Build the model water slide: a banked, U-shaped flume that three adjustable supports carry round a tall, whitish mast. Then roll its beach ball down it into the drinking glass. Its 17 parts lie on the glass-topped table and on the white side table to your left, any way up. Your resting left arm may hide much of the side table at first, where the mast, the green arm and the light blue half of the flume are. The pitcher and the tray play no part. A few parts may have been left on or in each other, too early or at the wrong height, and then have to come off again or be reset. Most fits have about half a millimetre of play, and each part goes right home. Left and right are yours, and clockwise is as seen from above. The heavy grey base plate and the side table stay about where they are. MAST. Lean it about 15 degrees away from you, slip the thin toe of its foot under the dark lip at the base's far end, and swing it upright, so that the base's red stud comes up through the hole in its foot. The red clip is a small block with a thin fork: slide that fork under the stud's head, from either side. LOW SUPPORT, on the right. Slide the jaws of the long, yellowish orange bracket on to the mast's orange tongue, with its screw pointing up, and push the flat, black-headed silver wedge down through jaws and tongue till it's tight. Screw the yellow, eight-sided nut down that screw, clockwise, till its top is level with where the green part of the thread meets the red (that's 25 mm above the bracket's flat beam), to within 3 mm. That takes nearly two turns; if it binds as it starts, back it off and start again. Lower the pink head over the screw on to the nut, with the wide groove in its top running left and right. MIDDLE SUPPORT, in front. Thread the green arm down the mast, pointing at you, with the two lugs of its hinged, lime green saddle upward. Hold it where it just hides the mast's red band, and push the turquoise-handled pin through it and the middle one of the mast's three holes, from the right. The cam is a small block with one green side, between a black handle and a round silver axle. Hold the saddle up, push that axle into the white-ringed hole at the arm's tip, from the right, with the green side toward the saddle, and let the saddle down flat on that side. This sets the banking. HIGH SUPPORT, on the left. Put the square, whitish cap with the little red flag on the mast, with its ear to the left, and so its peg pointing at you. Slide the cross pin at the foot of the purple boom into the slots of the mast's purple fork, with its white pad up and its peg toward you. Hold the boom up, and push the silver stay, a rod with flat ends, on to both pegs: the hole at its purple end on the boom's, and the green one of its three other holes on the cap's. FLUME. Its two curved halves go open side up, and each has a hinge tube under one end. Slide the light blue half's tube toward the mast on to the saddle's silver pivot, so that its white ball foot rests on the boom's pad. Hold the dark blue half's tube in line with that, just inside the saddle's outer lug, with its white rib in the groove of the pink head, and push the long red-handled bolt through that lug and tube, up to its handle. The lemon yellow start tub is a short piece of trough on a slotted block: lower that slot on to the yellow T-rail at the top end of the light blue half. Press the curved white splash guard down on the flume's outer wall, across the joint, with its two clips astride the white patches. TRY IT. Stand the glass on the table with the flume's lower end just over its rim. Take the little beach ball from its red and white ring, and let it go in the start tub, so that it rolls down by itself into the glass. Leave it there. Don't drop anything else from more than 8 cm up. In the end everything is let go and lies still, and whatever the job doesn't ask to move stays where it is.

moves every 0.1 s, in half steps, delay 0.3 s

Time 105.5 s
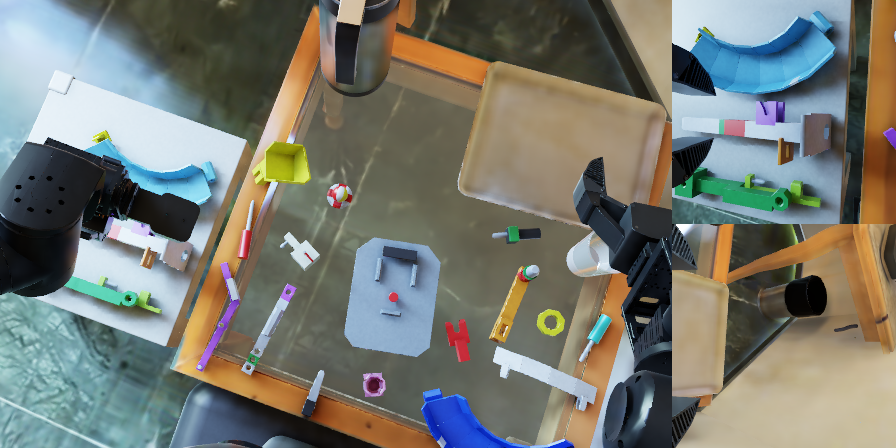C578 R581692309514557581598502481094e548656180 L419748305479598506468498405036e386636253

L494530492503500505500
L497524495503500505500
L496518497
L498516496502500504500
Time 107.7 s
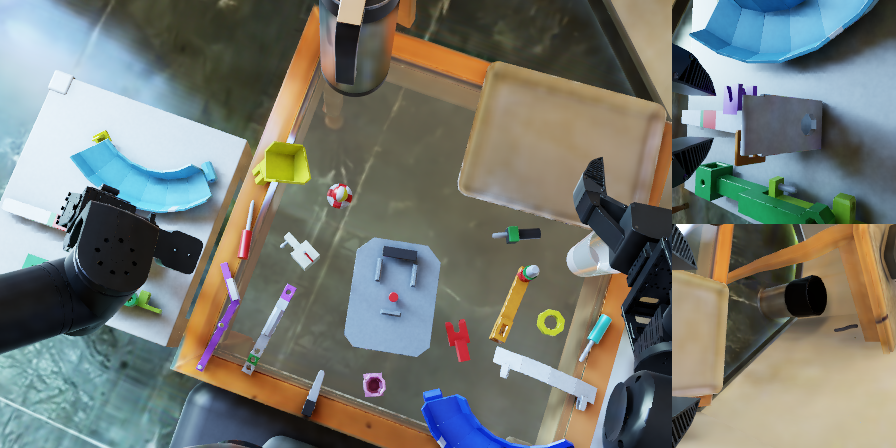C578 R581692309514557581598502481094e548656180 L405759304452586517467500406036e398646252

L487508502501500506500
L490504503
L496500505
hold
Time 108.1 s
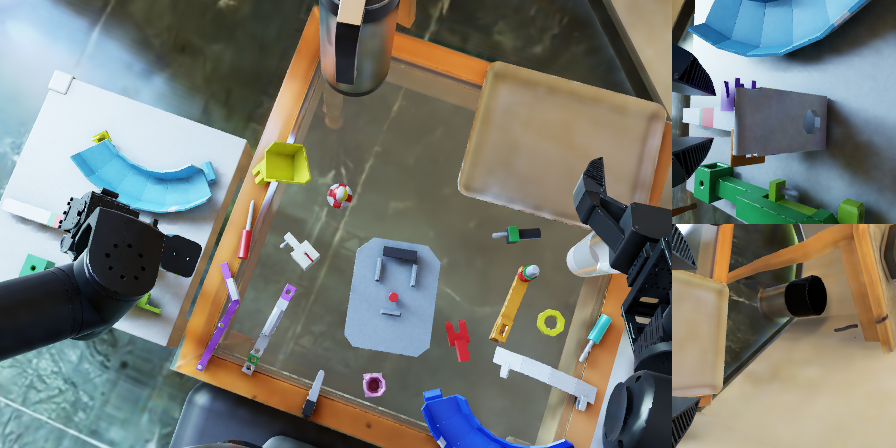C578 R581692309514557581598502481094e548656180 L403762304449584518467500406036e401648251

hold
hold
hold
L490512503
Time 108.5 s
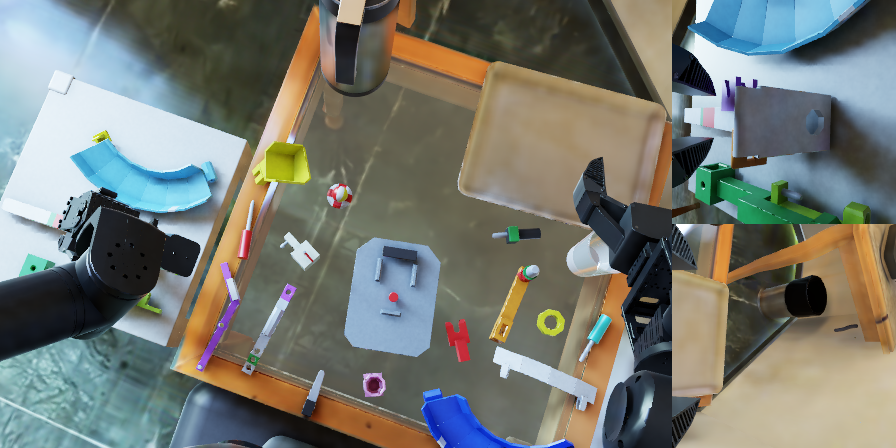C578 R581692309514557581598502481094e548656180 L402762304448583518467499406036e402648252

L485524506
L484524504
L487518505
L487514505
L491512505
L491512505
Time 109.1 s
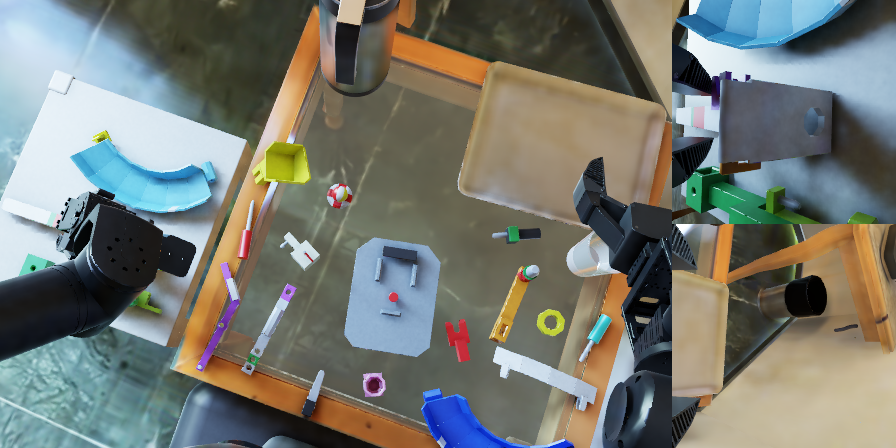C578 R581692309514557581598502481094e548656180 L400766305448583518466500406036e405649252

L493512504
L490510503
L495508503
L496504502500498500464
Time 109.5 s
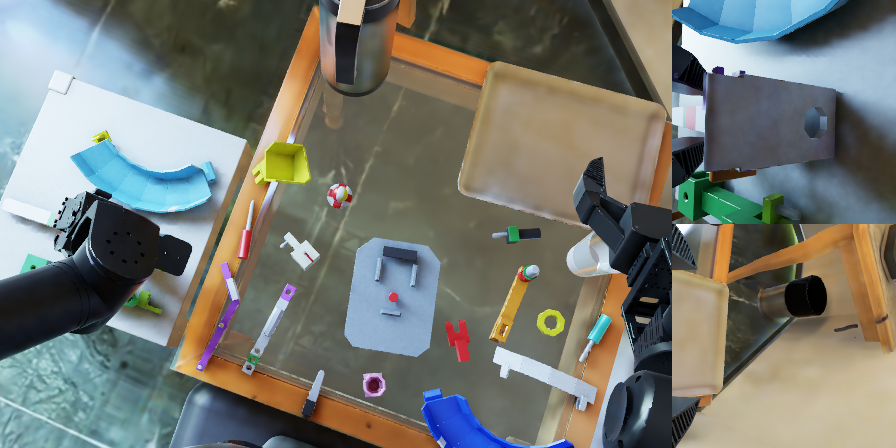C578 R581692309514557581598502481094e548656180 L398769306448583518466499406036e407650252

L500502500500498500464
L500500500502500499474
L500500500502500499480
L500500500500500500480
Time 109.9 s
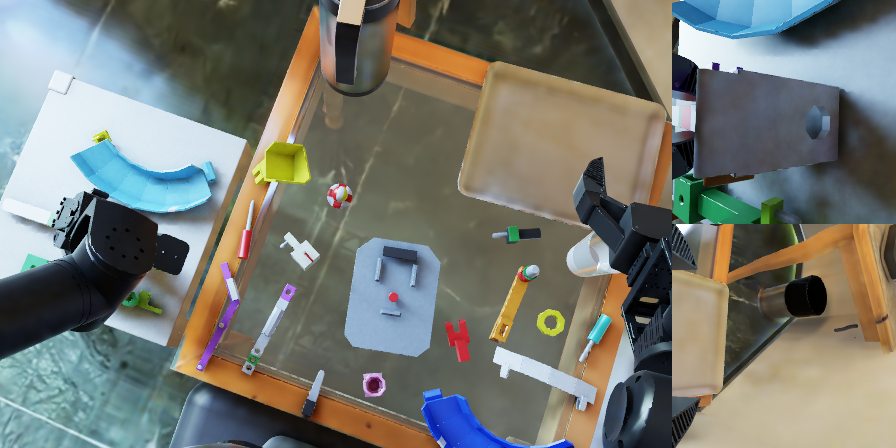C578 R581692309514557581598502481094e548656180 L397770306447583518467499406023e408650252

L500500500500500500480
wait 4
L501470502
L501440502
L510438511497496486490
L525450514493490472490
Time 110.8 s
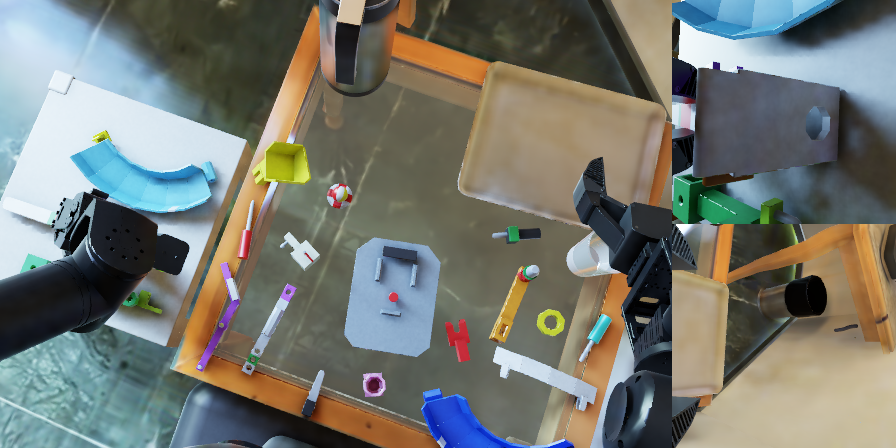C578 R581692309514557581598502481094e548656180 L397769306448583518467500406020e407650252

L526452525491488469490
L526456525490488467490
L525456523492486466490
L524456524492486468490
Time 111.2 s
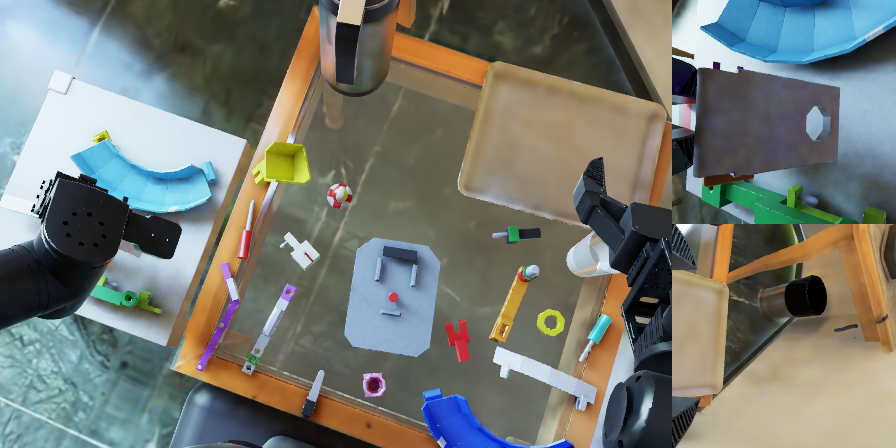C578 R581692309514557581598502481094e548656180 L400759307458590512471499404020e394642253

L524456526491488469490
L524458524490488467490
L522456525492486466490
L520456526491486469490
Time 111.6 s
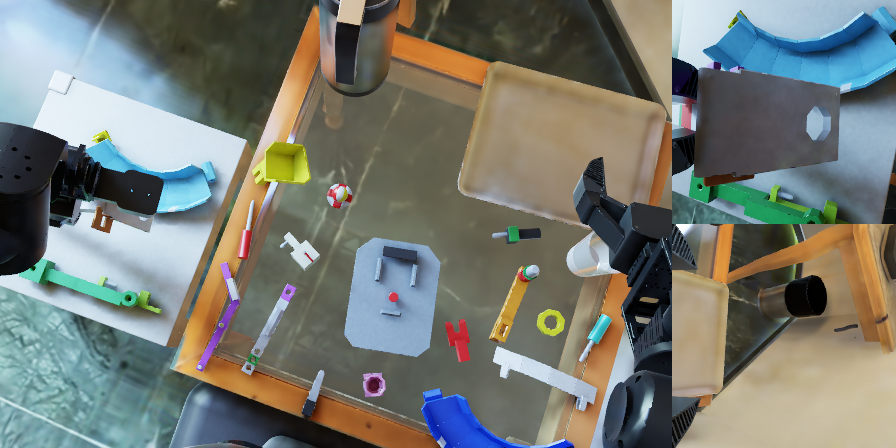C578 R581692309514557581598502481094e548656180 L407750310481598501481497402020e385635255

L519458524491486469490
L519458524491486469490
L517458525491486469490
L521460523490486467490
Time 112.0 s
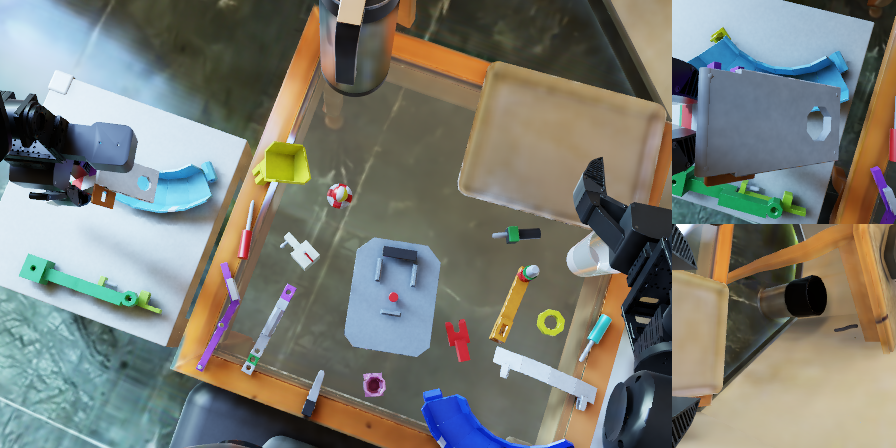C578 R581692309514557581598502481094e548656180 L413742314507599492489493401020e380629256

L522458525490486467490
L526458525490486467490
L535456525486484469490
L541454524484484470490
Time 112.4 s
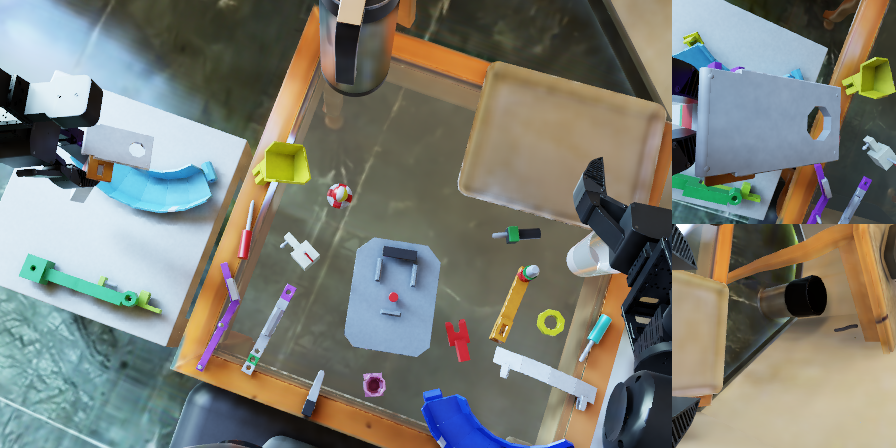C578 R581692309514557581598502481094e548656180 L418734317532594485496486401020e380628257

L549452526484484470490
L551452525484484472490
L559450523482484473490
L564448523479486473490
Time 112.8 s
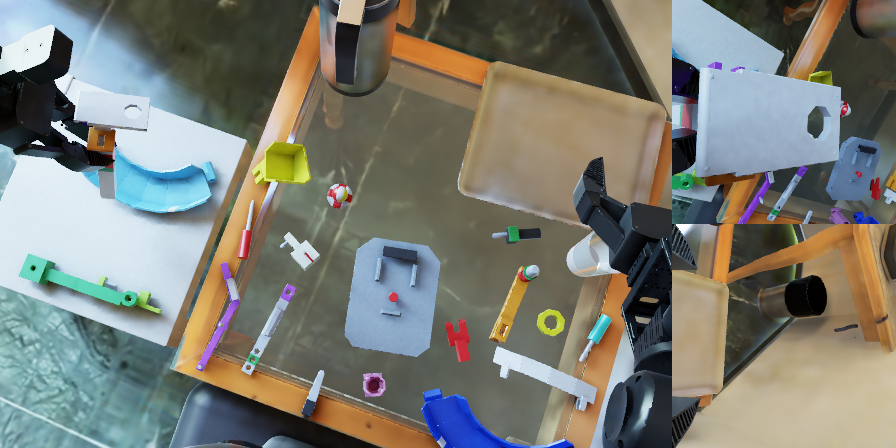C578 R581692309514557581598502481094e548656180 L426725320554582480502475403020e383630260

L567448522479486473490
L570448522477484473490
L572448522476486474490
L572446522477486473490
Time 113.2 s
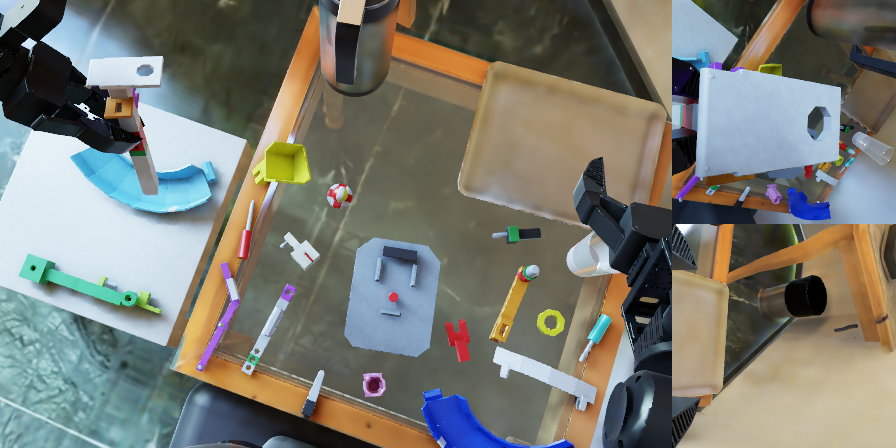C578 R581692309514557581598502481094e548656180 L438715324571566475506459409020e388633263

L572444522477486473490
L571446520476486474490
L574446521477486473490
L571446520477486473490
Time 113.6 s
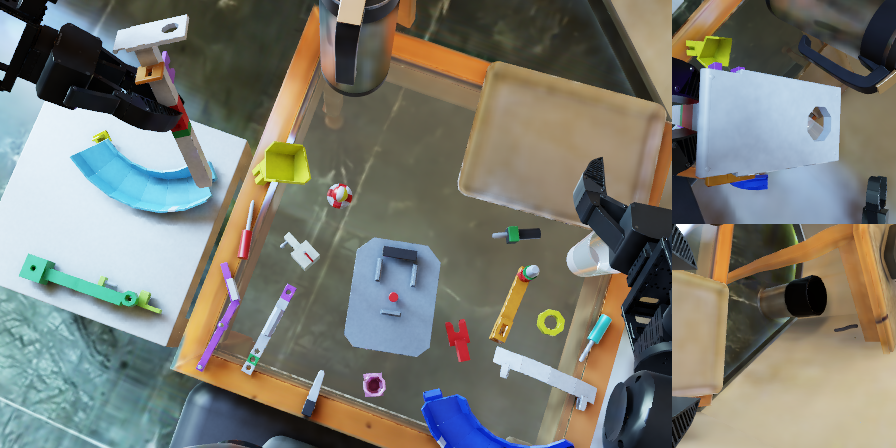C578 R581692309514557581598502481094e548656180 L453705327584547473506442419020e395636267

L571446520476486474490
L571446520476486474490
L571444520477486473490
L571444520476486472490
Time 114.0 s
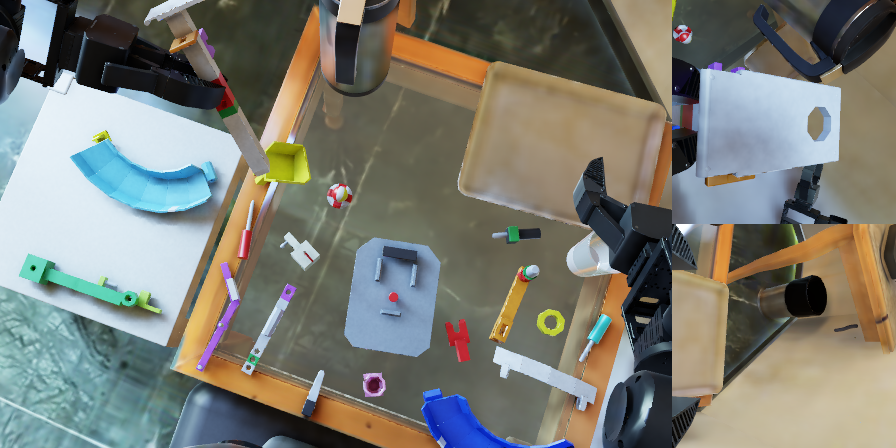C578 R581692309514557581598502481094e548656180 L467695330593526476503427431020e402638270

L571444520476486472490
L570446518476486474490e531510504
L568446519476486474490e531512500
L569446516477488473490
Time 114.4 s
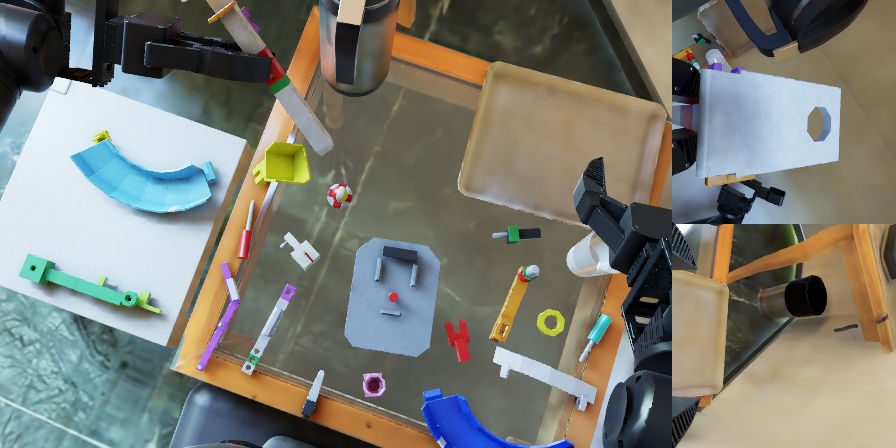C578 R581692309514557581598502481094e548656180 L482685334598504483495416446020e409641271

L541464510486492482490
L510484506497498495490
L498492505
L499492503
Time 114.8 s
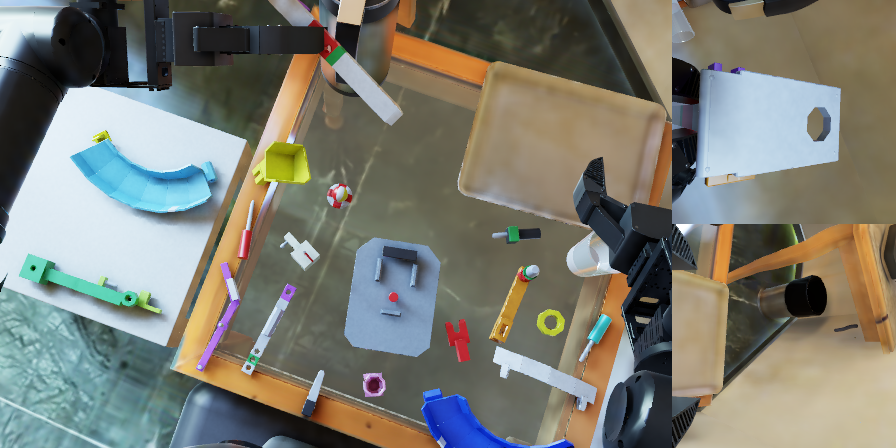C578 R581692309514557581598502481094e548656180 L496676336599486493485410459020e416644271

L499494503
L499494503
L499496503
L500496500
hold
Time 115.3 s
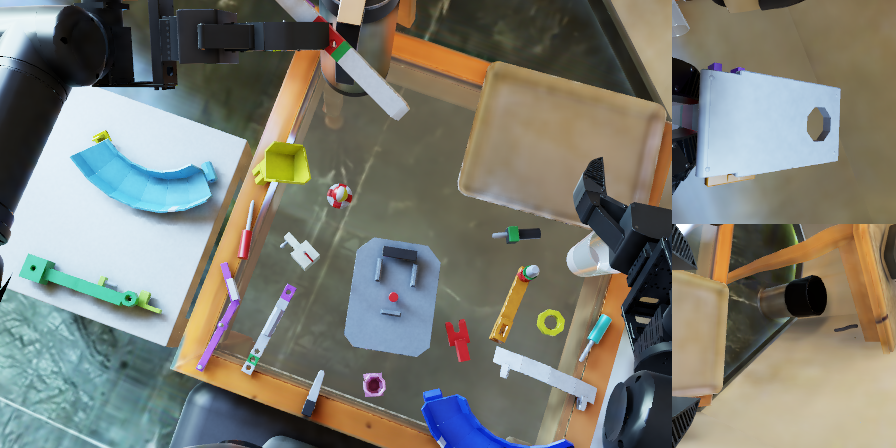C578 R581692309514557581598502481094e548656180 L496675337599485494484410460020e417644271

hold
R474486507505492513460
R446472514508484525460
R444462518510482529460
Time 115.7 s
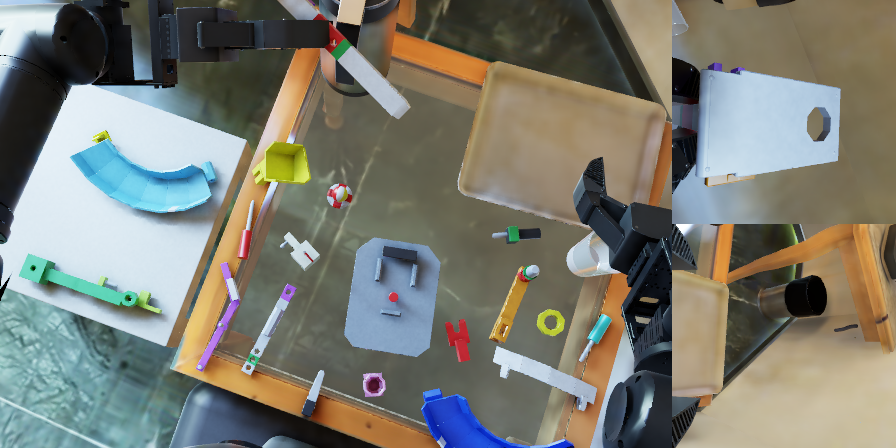C578 R581692309514557581598502481094e548656181 L496674337599485494483410460020e417644271

R442460519511482530463e535496502
R442462519510484529479e541496501
R451468514508482525488
R445468515507482528500
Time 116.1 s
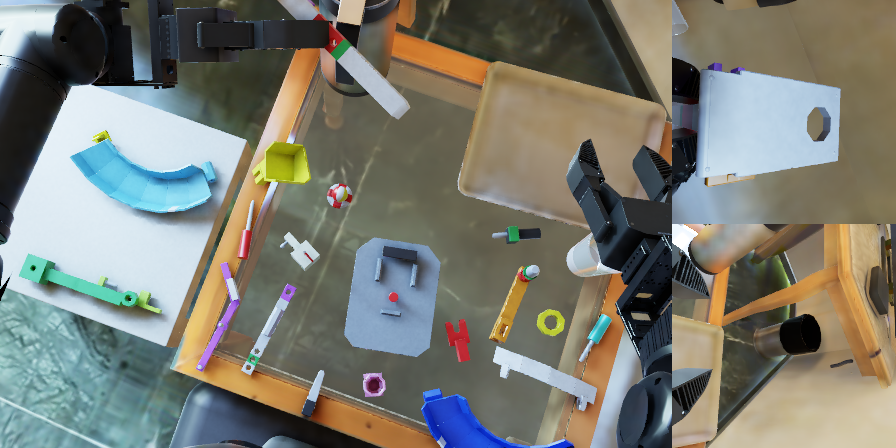C578 R569687312494553585598521494053e549656181 L496674337599485494484410460020e417644271

R446470514507482528500
R443474516508482529500e531496513
R445480515507482530500e539494514
R451494510502480526500
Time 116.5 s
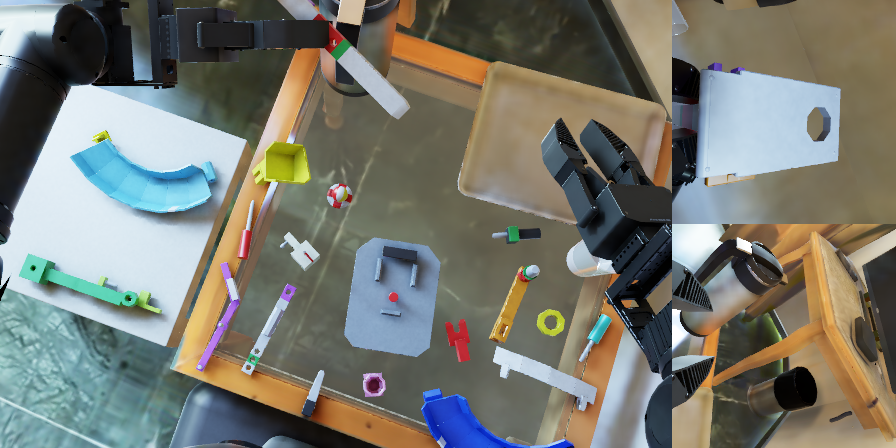C578 R557679315472544585591541509037e554656183 L496674337599485494484410460020e417644271

R445492510501478529500
R448498509499478530500
R450502508499480530500e533494528
R449508506497480529500e535492529
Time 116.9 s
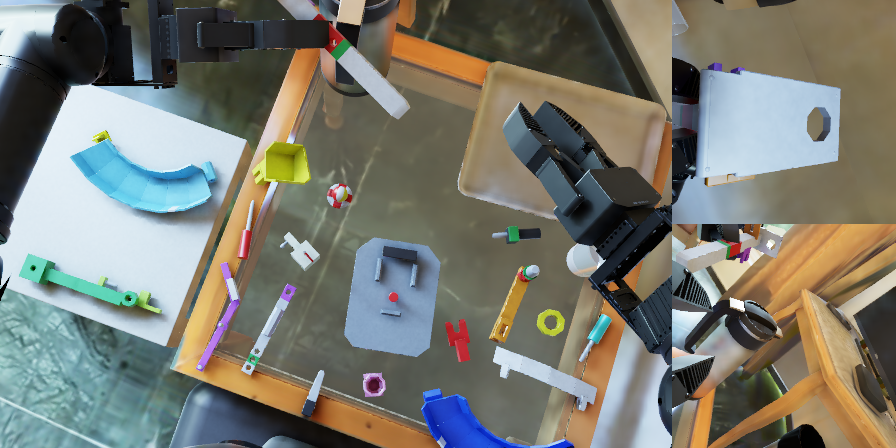C578 R544675317451532582577559523037e559655187 L496674337599485494484410460020e417644271

R453516504496478527500
R449512506499478528500
R452512507497478529500
R452510507496480527500e518490547
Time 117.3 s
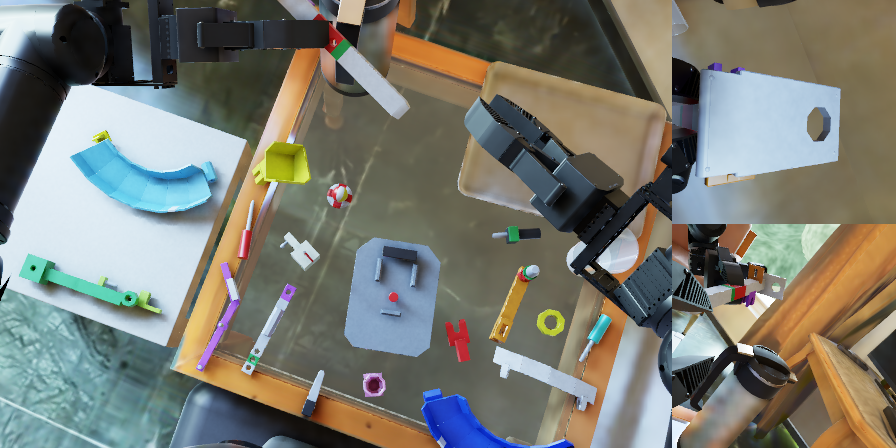C578 R533675318434519572558575533037e564654193 L496674337599485494484410460020e417644271

R459506508498484521500e517490541
R471512501498486514500
R485508501497492508500
R486506503499494507500
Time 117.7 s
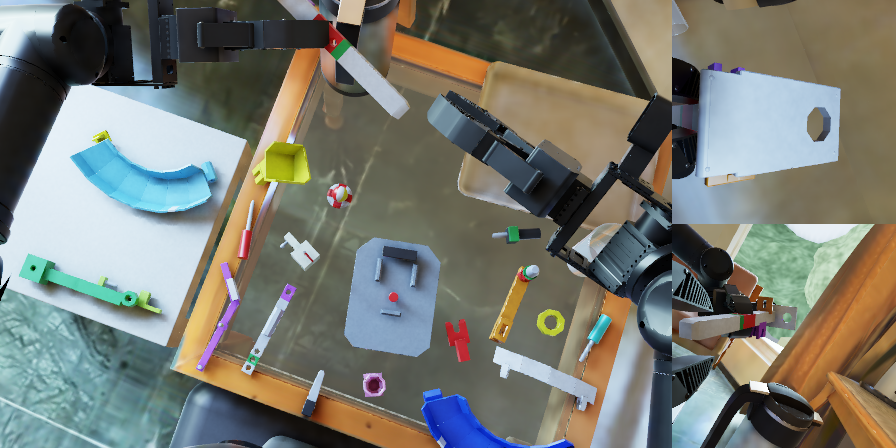C578 R523676320421505561536585539037e566653202 L496674337599485494484410460020e417644271

R481502503500492509500
R479502504498492510500e509492522
R481500503498494510500e511492521
R488508499499494507500
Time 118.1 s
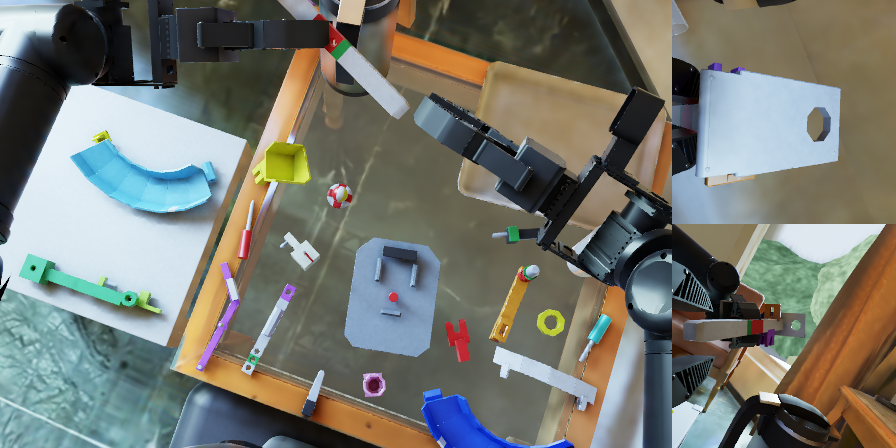C578 R519678320417500556527587541037e567652207 L496674337599485494484410460020e417644271

R488506499499494507500
R489504501498494505500
R490500503
R495500503
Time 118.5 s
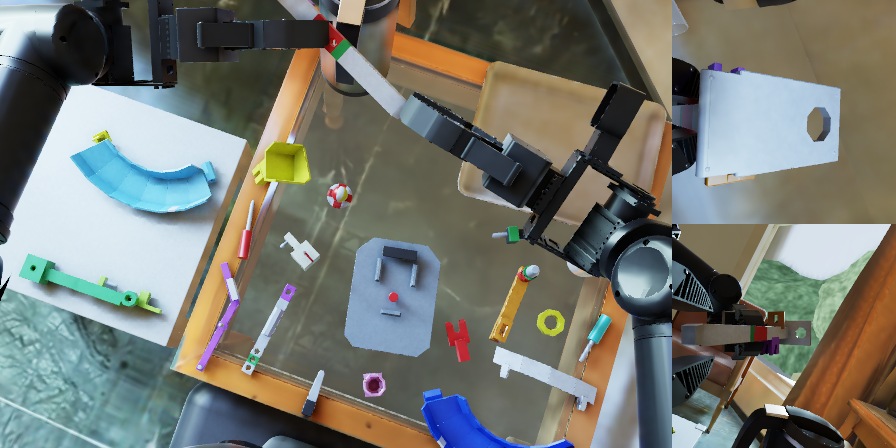C578 R516678320415494552519589541037e568651211 L496674337599485494484410460020e417644271

R496498500
R496498500
R496498500
R496498500
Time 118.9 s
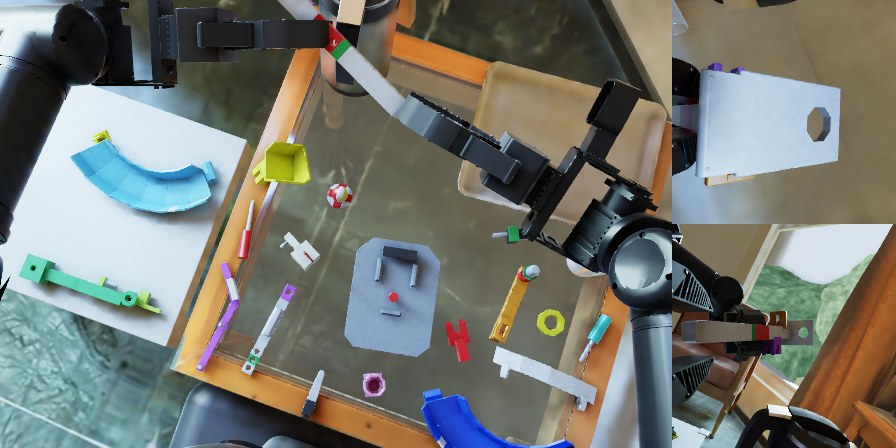C578 R515679320414493550517590541037e568650213 L496674337599485494484410460020e417644271

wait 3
R487498509
R476496519499502498500
R474494520
R488496511
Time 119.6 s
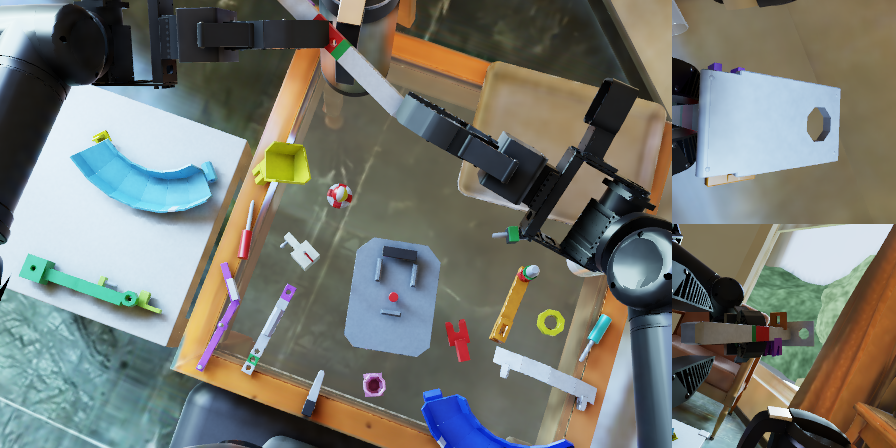C578 R514679320414493550516590541037e567651213 L496674337599485494484410460020e417644271

R491498509e511494508
R488500508e512492510
R494506505
R496506506
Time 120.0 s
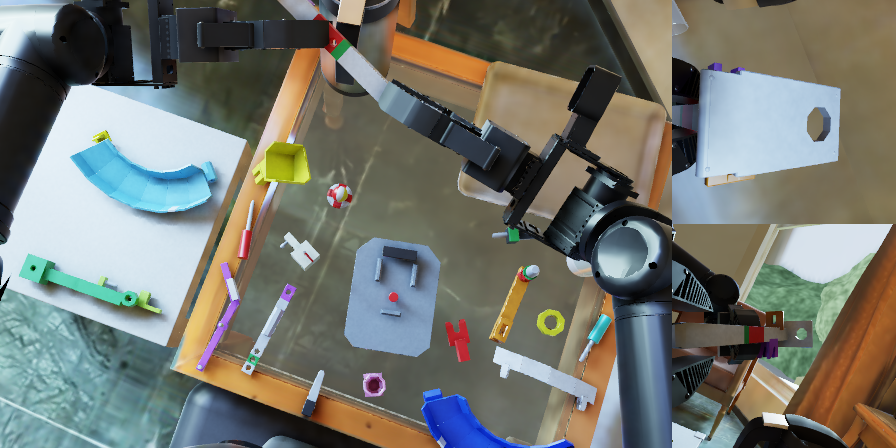C578 R510677324414493551517590541037e565651215 L496674337599485494484410460020e417644271

R496502509
R488500508
R490500507
R497502504497500499464e512494505
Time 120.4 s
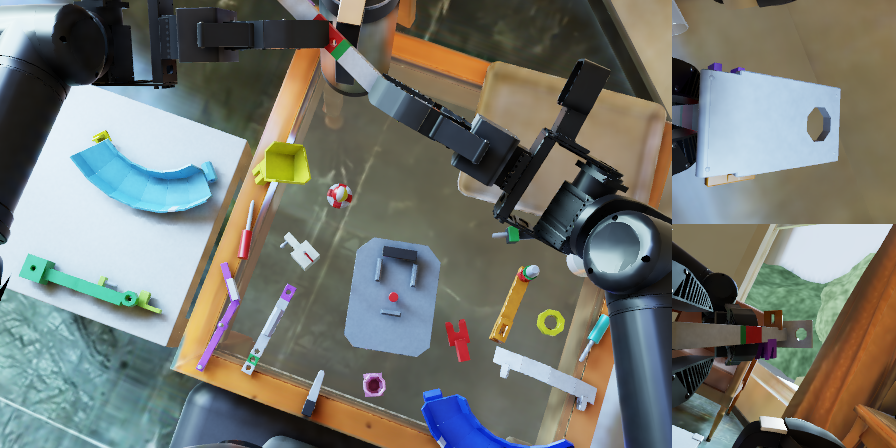C578 R508677325414493551517590541037e566650217 L496674337599485494484410460020e417644271

R501502502499500498464e515494503
R508506498499500498474
R506504499500500500481 L501504502
R506502499500500500481 L501504502
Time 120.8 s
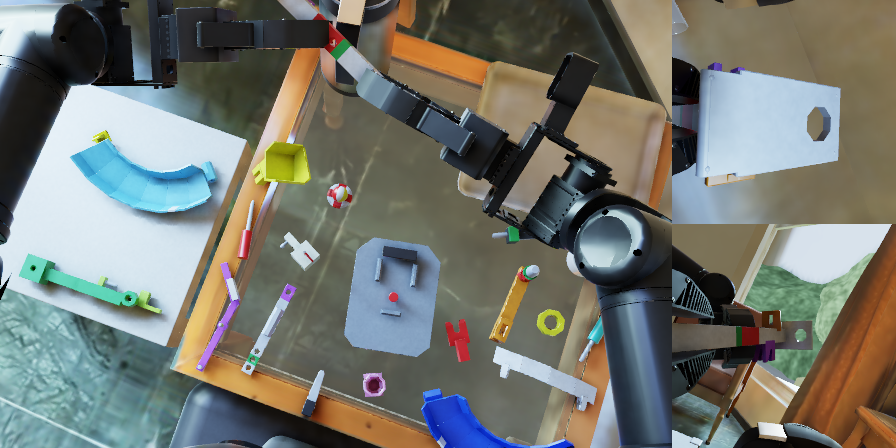C578 R505677326414494551517590540023e565650218 L496674337599484494483410460020e417644271

R506502499500500500481
R504500500
R504500500
hold
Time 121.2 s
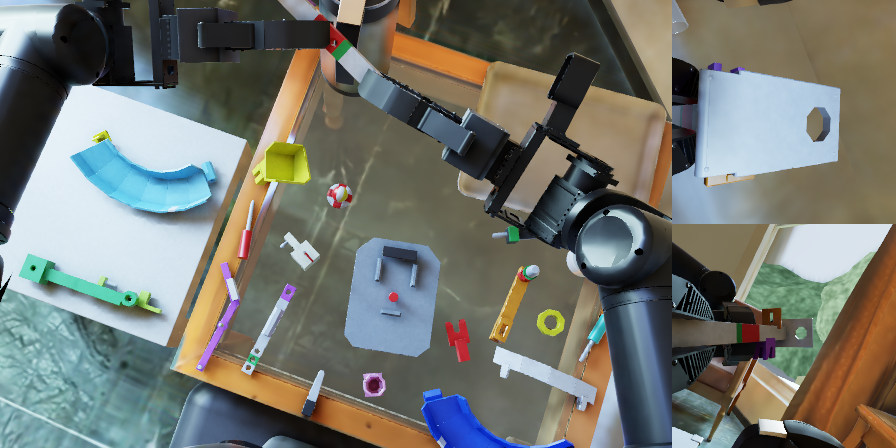C578 R506677326414494551517590540020e566649218 L497674337599484494483410460020e417644271

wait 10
L496502502500498500516
L496502502500498500516
L498500501500500500514
L501500497500500500506
hold
hold
hold
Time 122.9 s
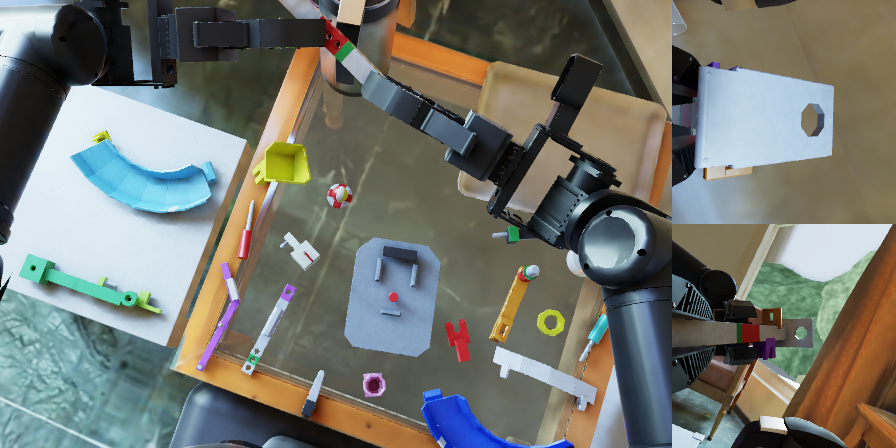C578 R506678326414494551517590540020e567649218 L496674337599485494484410459034e417644271

hold
L471504501
L443510502
L442512478494496510494
L456508450489492517494
